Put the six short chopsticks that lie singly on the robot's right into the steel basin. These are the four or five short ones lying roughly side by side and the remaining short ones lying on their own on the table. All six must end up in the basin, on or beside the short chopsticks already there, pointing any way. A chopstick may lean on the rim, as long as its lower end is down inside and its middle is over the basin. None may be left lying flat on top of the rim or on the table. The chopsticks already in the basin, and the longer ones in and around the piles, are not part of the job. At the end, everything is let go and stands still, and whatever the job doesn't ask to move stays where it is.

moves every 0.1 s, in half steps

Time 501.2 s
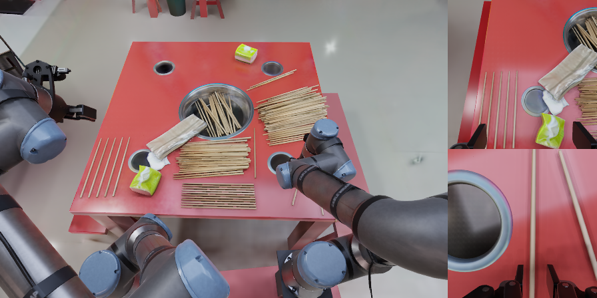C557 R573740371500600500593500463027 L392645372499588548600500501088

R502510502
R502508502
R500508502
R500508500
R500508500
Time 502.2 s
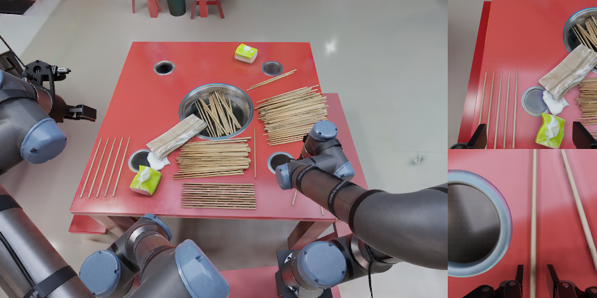C557 R573742372500600500593500463027 L392645372499588548600500501088

R502510502
R502508502
R502508500
R500508500
R500510500
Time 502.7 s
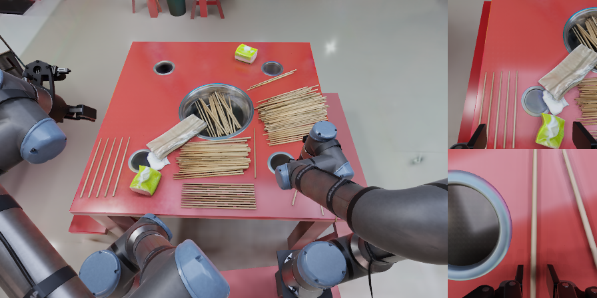C557 R574743372500600500593500463027 L392645372499588548600500501088

R500510500
R500508500
R500508500
R500508500
R500506498
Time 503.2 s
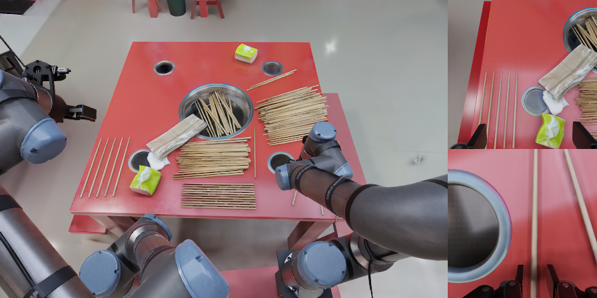C557 R574744372500600500593500463027 L392645372499588548600500501088

R500506498
R500506498
R500508500
R500508500
R500508500
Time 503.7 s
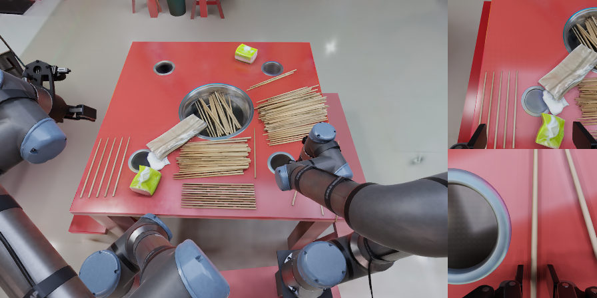C557 R574745372500600500593500463027 L392645372499588548600500501088

R500508500
R500508500
R500508498
R500506498
R500506498
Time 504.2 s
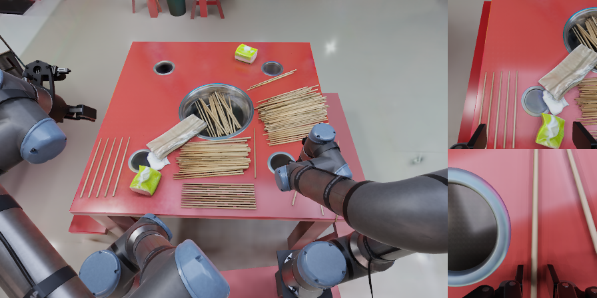C557 R574746372500600500593500463027 L392645372499588548600500501088

R500506500
R500508500
R500500500
hold
hold
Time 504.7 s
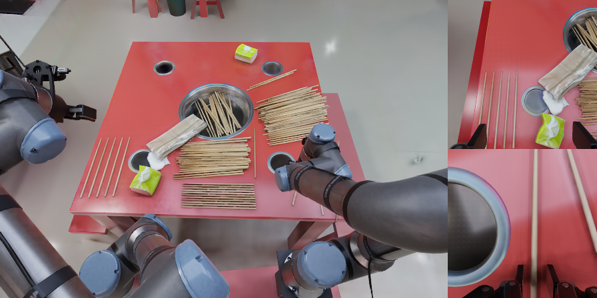C557 R574746372500600500593500463027 L392645372499588548600500501088

hold
R500498502
hold
R500498500500500500473
R500498500500500500473
R500498500500500500473
hold
